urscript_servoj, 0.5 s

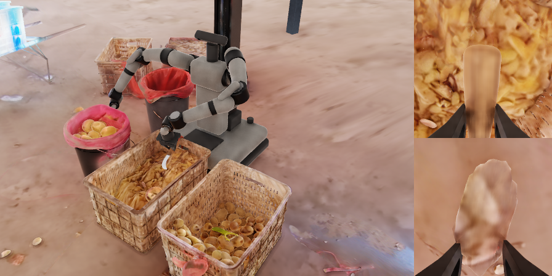R joints -28 82 -65 -73 26 11 -39, 258 -569 129, -6 1 -100, 68 -73 -5, 34. L joints -73 34 -79 -91 -3 -31 -78, 404 31 330, -30 -5 -95, -23 97 2, 23. Torso joints 13. Base. Camera 1457 1007 1364, -67 -49 -56, -59 81 0
servoj([-0.4923, 1.4394, -1.1285, -1.2692, 0.4459, 0.1969, -0.6857]) # right
rq_move(158) # right
servoj([-1.2779, 0.5913, -1.3710, -1.5797, -0.0543, -0.5337, -1.3636]) # left
rq_move(190) # left
set_torso([0.013])
set_base([0.000, 0.000, 0.0000])

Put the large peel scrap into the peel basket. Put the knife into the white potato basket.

servoj([-0.7703, 1.8311, -1.3532, -1.8022, 0.2303, 0.1273, -0.7844]) # right
rq_move(255) # right
servoj([-1.3398, 0.8843, -1.3678, -1.5937, -0.1425, -0.5004, -1.1853]) # left
rq_move(255) # left
set_base([0.000, 0.000, 0.0003])
